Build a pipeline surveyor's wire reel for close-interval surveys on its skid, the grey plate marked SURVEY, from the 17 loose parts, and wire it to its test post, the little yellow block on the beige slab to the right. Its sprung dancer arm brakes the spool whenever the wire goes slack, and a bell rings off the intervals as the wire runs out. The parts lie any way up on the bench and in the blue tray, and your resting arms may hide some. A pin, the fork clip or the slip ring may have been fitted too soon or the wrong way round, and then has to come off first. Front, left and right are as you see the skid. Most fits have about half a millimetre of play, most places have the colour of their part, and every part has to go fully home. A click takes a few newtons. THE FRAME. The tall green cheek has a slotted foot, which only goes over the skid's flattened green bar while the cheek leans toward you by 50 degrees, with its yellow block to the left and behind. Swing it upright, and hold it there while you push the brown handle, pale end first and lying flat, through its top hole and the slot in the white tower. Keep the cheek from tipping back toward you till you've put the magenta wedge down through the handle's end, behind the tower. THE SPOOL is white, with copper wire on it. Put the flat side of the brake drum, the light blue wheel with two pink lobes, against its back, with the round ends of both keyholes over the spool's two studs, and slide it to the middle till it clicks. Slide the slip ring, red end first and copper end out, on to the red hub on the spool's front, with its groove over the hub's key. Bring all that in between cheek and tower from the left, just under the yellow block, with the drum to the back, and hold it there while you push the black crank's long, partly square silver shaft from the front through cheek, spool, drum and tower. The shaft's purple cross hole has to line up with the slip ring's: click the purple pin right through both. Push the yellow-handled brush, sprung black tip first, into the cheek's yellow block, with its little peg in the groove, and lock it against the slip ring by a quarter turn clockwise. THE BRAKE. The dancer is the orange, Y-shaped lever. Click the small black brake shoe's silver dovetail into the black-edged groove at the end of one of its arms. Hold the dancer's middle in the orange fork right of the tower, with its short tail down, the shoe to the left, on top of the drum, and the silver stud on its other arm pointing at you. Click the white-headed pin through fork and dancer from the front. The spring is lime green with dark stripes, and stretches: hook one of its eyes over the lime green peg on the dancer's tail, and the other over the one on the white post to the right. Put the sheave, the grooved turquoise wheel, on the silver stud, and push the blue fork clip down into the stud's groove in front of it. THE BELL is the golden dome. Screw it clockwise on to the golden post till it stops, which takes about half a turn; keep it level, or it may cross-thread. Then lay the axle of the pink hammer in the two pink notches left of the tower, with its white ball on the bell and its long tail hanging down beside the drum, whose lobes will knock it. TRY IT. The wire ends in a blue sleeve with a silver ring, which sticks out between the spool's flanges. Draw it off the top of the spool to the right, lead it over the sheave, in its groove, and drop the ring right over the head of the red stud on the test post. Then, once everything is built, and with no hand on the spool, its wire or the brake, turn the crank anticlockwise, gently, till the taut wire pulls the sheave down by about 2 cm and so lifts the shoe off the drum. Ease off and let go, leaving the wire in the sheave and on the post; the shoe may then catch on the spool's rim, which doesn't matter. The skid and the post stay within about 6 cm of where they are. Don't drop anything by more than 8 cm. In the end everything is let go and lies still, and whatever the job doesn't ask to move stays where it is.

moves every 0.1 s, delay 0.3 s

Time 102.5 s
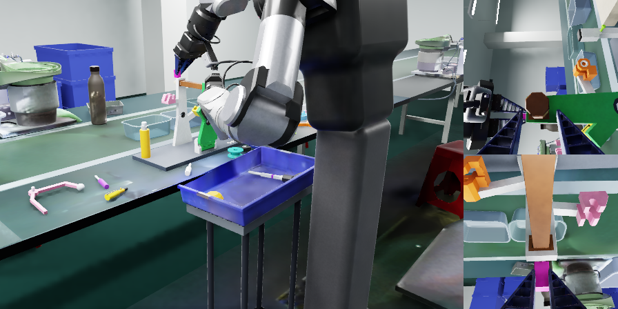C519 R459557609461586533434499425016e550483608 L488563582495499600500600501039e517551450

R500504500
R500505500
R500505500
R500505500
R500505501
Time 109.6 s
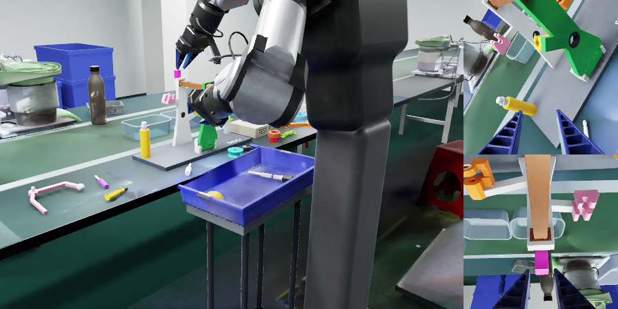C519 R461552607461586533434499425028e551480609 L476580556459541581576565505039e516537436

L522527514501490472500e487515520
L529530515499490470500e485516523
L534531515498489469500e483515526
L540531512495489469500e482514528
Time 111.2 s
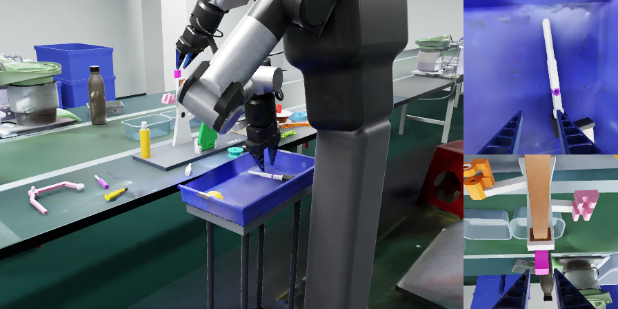C519 R461552607461586533434499425028e551480609 L532618549512598518568479570039e490551482

L497500479488498504500e494495517
L497499484492499504500e496496512
L498499491495499502500e498498507
L500500496e500499503
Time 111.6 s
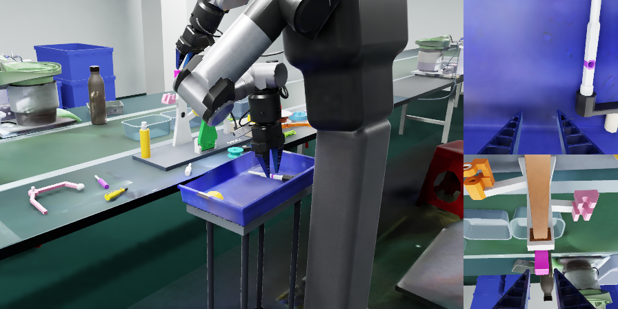C519 R461552607461586533434499425028e551480609 L532618539508600496564498577039e487549491

hold
hold
hold
hold
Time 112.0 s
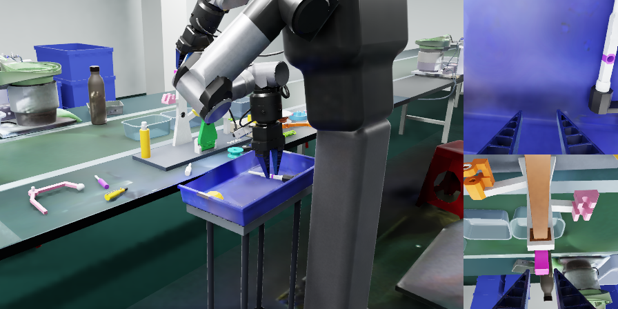C519 R461552607461586533434499425028e551480609 L532618536506599492563502577039e486548494

L508502510e503502513
L527506531e512503542
L541508545e520501561
L533506536e518498550
L512503515e508497522
L500501502
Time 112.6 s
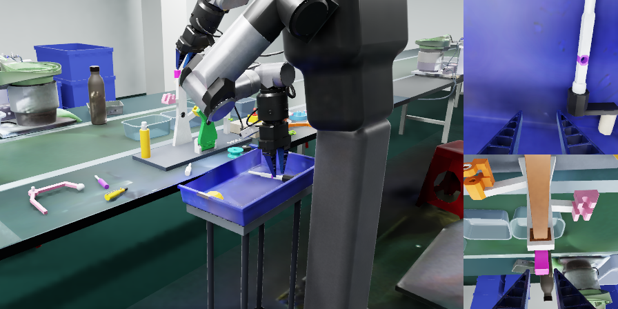C519 R461552607461586533434499425028e551480609 L542620547507599492563502578039e489549504

hold
hold
hold
hold
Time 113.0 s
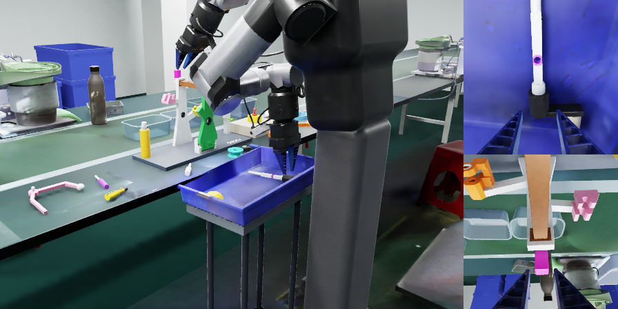C519 R461552607461586533434499425028e551480609 L545620551506599492563502577039e493548514

L501505499500500501500
L501510499
L501512499
L500512499e497494507
L501507499e495492509
L497506500
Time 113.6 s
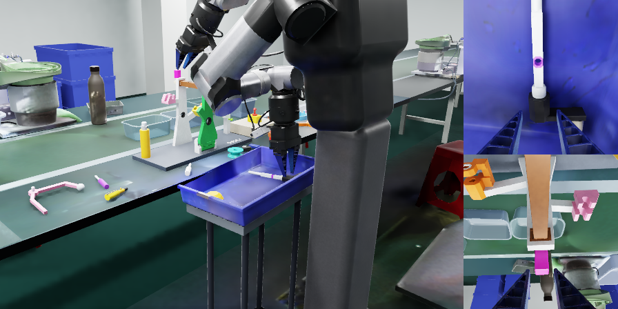C519 R461552607461586533434499425028e551480609 L545623551505600492563503577039e493548514

L499508499
L500508499
L500505499500501501460
L500502500500501500460
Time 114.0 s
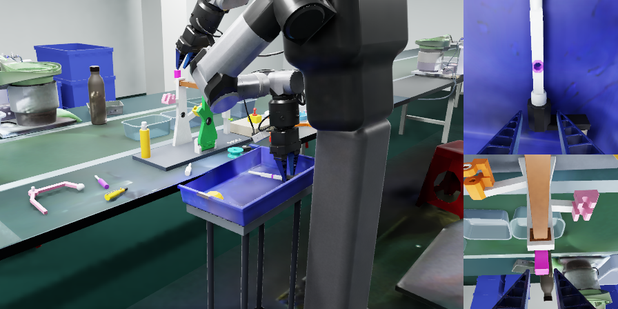C519 R461552607461586533434499425028e551480609 L546626551505600492563503577039e492547515

L500501500500500500475
L500500501500500500477
L500500501500500500477
L500501500500500500477
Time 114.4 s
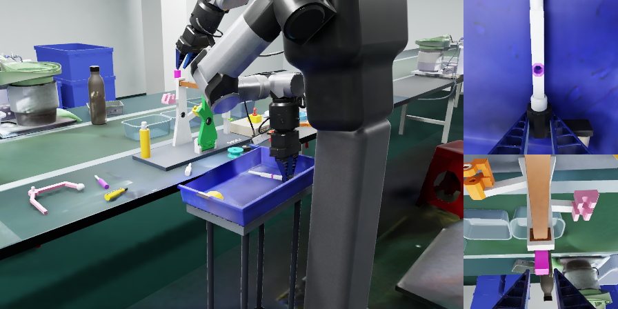C519 R461552607461586533434499425028e551480609 L546627550505600492564503577024e492547515

L500495500
L500488500
L500484501e493490509
L500484502e492488510
L499487501
L500493500
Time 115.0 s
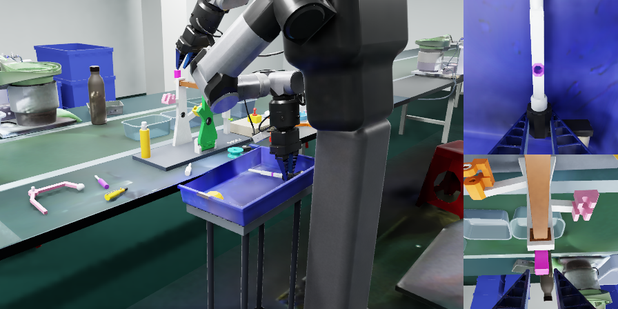C519 R461552607461586533434499425028e551480609 L546624550505599491563503577024e492546516

L500497501
hold
hold
L499499500500498500490e499499500
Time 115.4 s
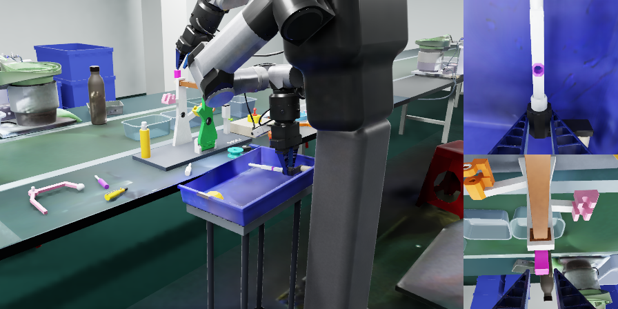C519 R461552607461586533434499425028e551480609 L546621550505600492564503577024e490544518

L497500500500493500490e496497498
L493502500500486500490e492495496
L489503498499480501490e489493493
L486504497499476501490e486491492
L486503498499473500490e485489490
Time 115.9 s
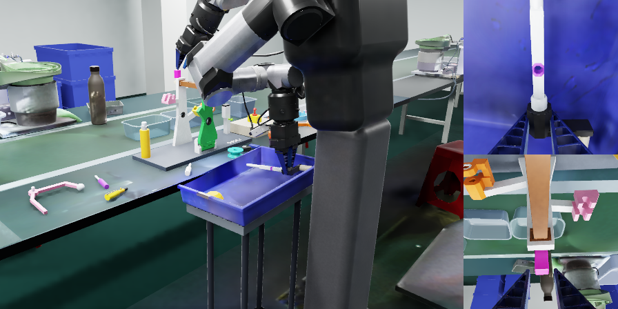C519 R461552607461586533434499425028e551480609 L544621551506600492555503584024e488542517

L484503498499471500490e484488489
L484502498499471500490e485488489
L485501497498472500490e486488489
L487501498498475499490e488489490
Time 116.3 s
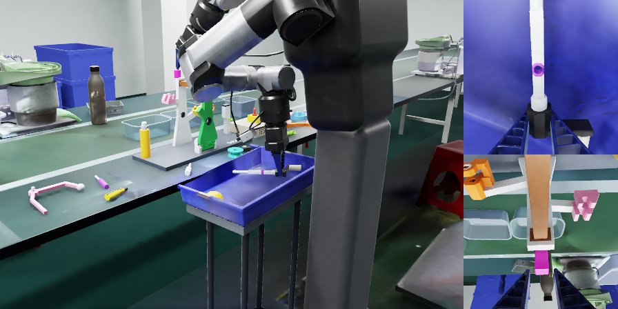C519 R461552607461586533434499425028e551480609 L538622550508599494517505598024e482539513

L488500498499478499490e489490490
L490500498499483500490e492492492
L496500498499491500490e495495496
L499500499500497499490e498498498
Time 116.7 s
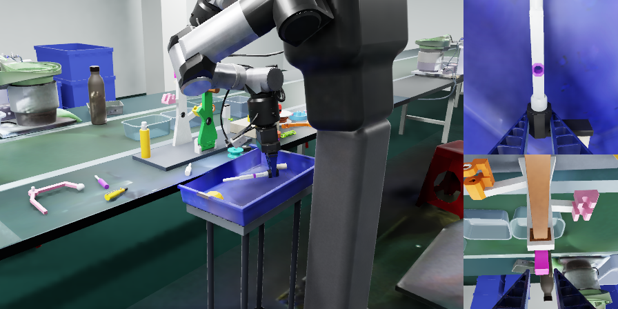C519 R461552607461586533434499425028e551480609 L533622550511599495482507598024e478535510

hold
hold
hold
hold
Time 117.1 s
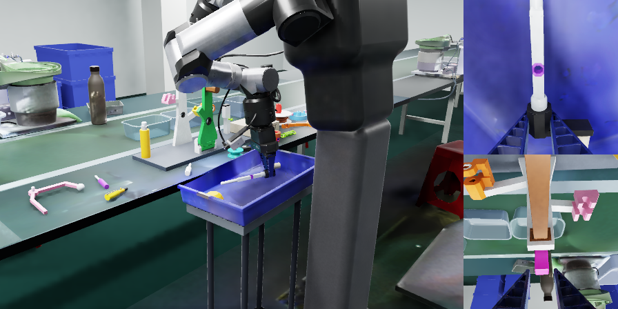C519 R461552607461586533434499425028e551480609 L531622550512599496471507595024e476533508

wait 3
L500503499
L500505499
L499506500
L500505501
L500504501
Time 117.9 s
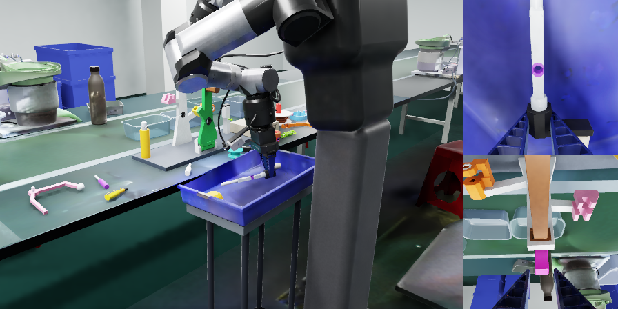C519 R461552607461586533434499425028e551480609 L531623549513599496471508595024e476533507

L499504501
L499504501
L499504501
L500504501
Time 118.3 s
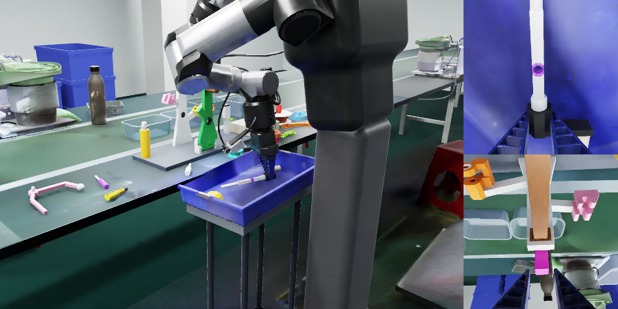C519 R461552607461586533434499425028e551480609 L532625549513599496471508595024e476534507

L499504501
L500504500
L499504501
L500504501
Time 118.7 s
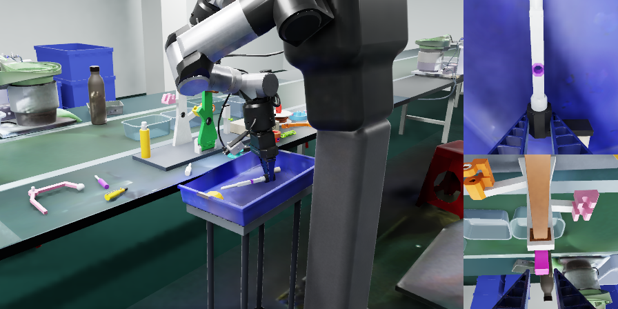C519 R461552607461586533434499425028e551480609 L532626549513599496471508595024e477534507

L499504501
L499504500
L499503501
L500502501
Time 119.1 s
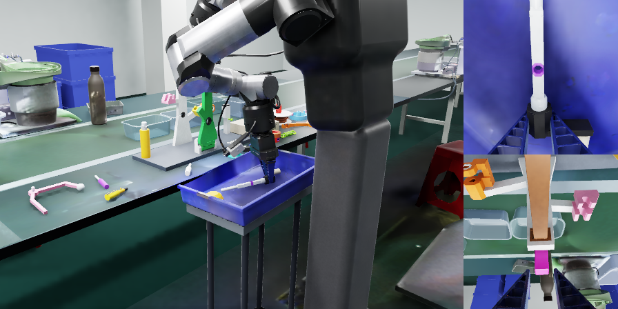C519 R461552607461586533434499425028e551480609 L531627549513599496471508595024e477535507

hold
hold
hold
hold
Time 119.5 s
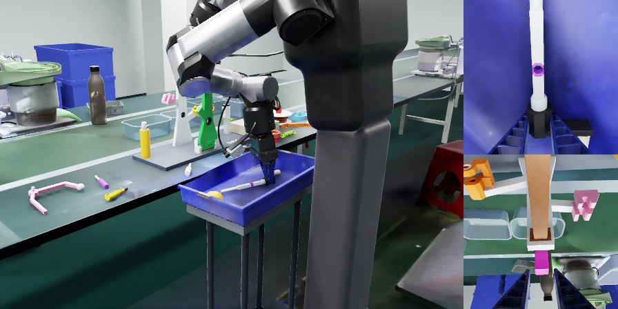C519 R461552607461586533434499425028e551480609 L531628549512599496471508595024e477535507

hold
hold
L500500500500500501514
L500500500500500501512
L500500499500500500510
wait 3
L499494500
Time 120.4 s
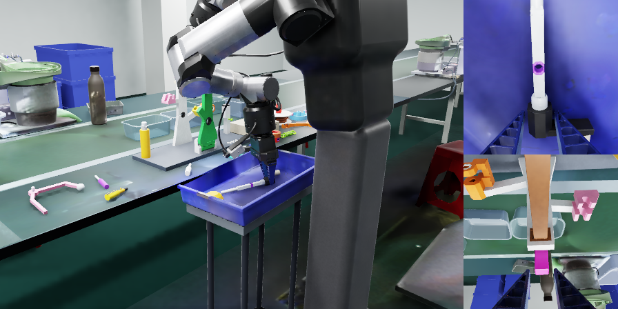C519 R461552607461586533434499425028e551480609 L531628549512599496471507595035e477535507

L498488501
L498484503
L498488502
L498489502
L498487502
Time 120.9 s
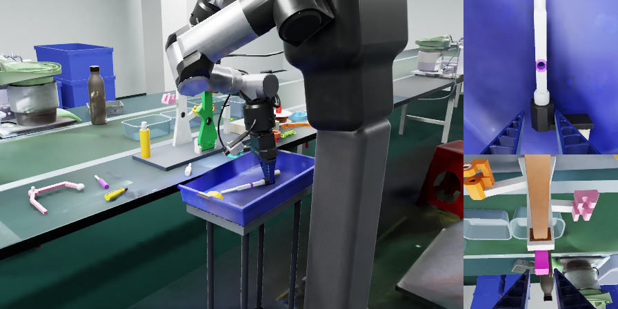C519 R461552607461586533434499425028e551480609 L531626549512599496471508595035e476534507

L498484503
L498488502
L498494502
L499498501
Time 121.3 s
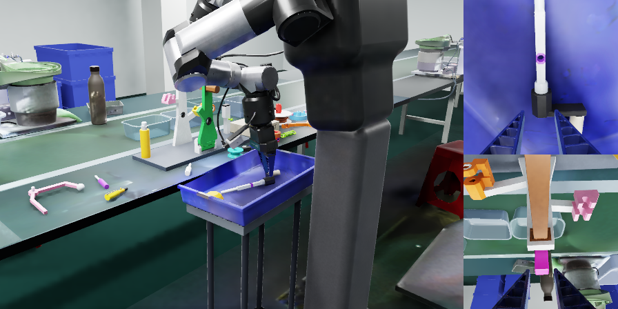C519 R461552607461586533434499425028e551480609 L531621549512599496471508595035e475532507

hold
hold
R502502498498501501500e501502503
R506506490491504502500e505507510
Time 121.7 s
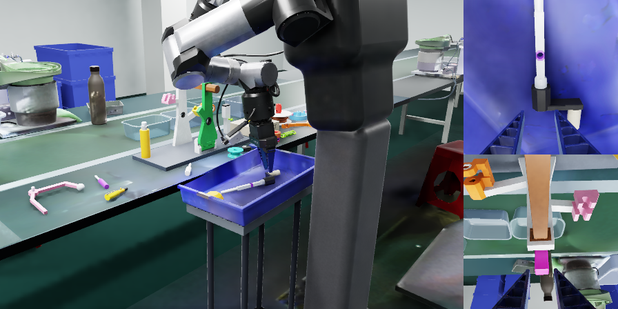C519 R461552607461586533434499425028e551481610 L530618550512599496471507595035e474531508

R511510481482509503500e510515518
R516510476475513505500e516521525
R519505475470517507500e523526531
R520496479468520508500e529529532
R520487486467522508500e534531531
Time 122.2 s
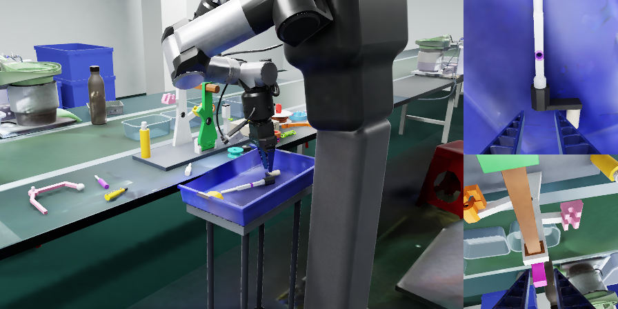C519 R465554602460589521427482434028e554484614 L530618550512599496471507595035e474530508

R520480497469523509500e538531528
R521477506473523509500e540528524
R521477511477521508500e538524519
R519480514482518506500e533519514
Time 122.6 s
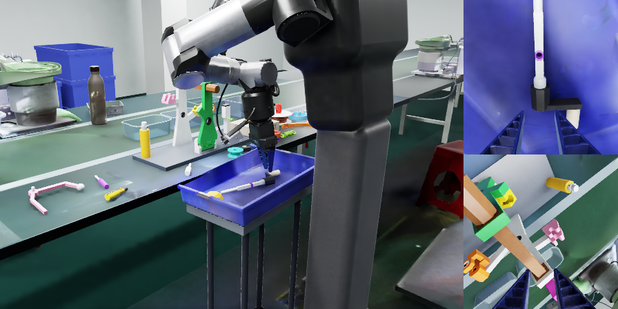C519 R474550596449586490416448482028e568496628 L530618550512599496471507595035e474530508

R515485513487514505500e526513509
R510491508492508503500e517508505
R504496503497503501500e507504502
hold
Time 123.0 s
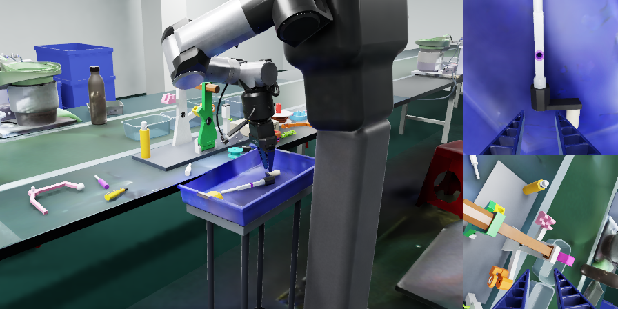C519 R481541601438576484422441520028e581504634 L530618550512599496471507595035e474530508

hold
hold
hold
R501501498e501502500
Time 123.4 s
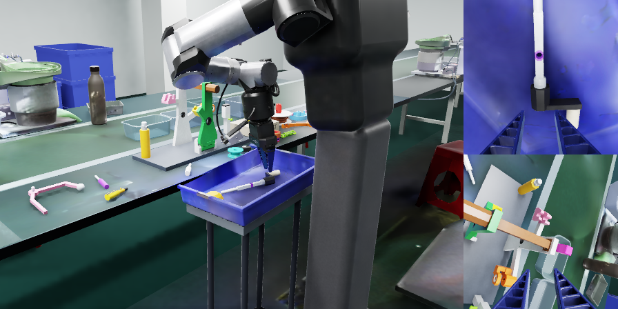C519 R482540602436575484423440524028e584506635 L530618550512599496471507595035e474530508

R502503496497500500500e502507500
R504506492494500500500e505514499
R507508489491500500500e508520498
R509508486488501501500e511525497
R511508487486502501500e515530495
R513508487483503501500e518534493
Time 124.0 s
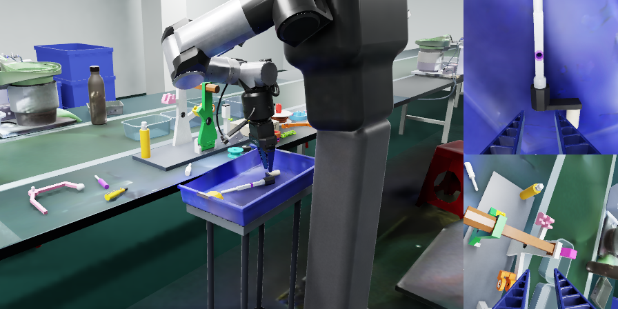C519 R484542599436574478423442528028e586511635 L530618550512599496471507595035e474530508

R515507490482504502500e522537490
R517506494481506502500e526539486
R519506499480508502500e530539483
R522506505480510502500e534539479
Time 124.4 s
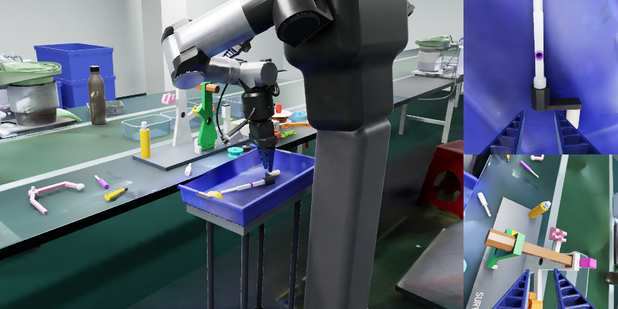C519 R489545594434566465426449544028e593524631 L530618550512599496471507595035e474530508

R525507512480512503500e538537474
R528508518481515502500e541534470
R532510524483517501500e543530466
R537513527484517501500e544525462
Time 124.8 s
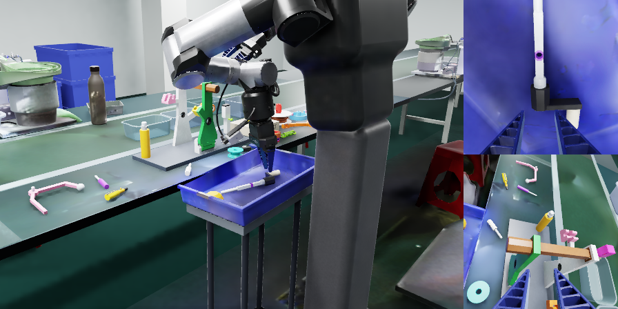C519 R498548595426552457435463566028e607539623 L530618550512599496471507595035e474530508

R542516530486519500500e546519458
R546518532488520498500e545513457
R550519531489520497500e544507455
R554521530491520496500e542502454
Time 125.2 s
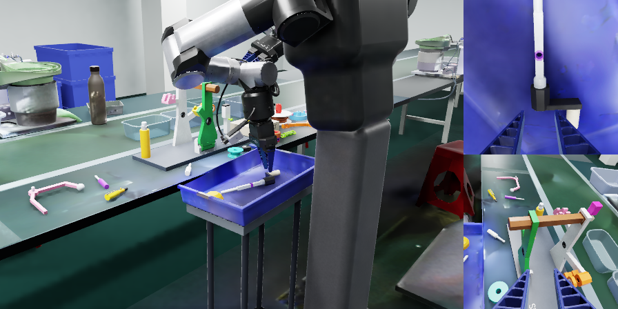C519 R512553607416542467455480587028e624550608 L530618550512599496471507595035e474530508

R556520526493520495500e539496454
R557519523495519494500e535492456
R555517519496517493500e531489459
R552515515497515493500e526486463
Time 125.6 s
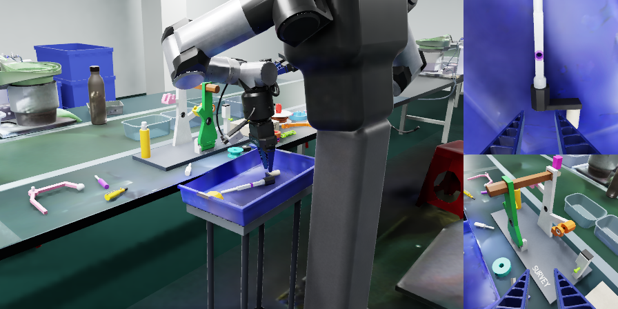C519 R534561619411544486482494598028e641551590 L530618550512599496471507595035e474530508

R548512511498513493500e522485466
R542510508498511494500e518486471
R534507505499509495500e513488476
R525505503500507496500e509491482
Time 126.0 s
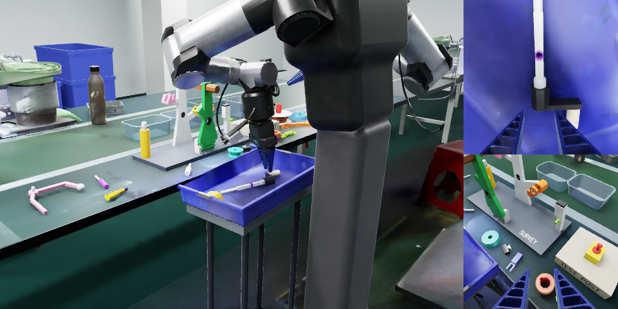C519 R553566625414551502502499600028e652548576 L530618550512599496471507595035e474530508

R515502502500504497500e505494490
R506501501e502498497
hold
hold
